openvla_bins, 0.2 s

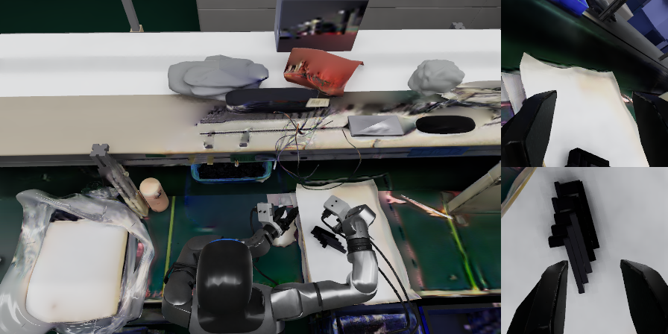R 284 194 1003, -17 35 92, 70 -62 36, 32. L 127 136 996, 62 -56 56, 64 -6 -76, 49. Camera 1101, 1 -51 -86

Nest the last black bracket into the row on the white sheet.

125 125 128 129 126 131 102 128 128 128 128 128 128 156
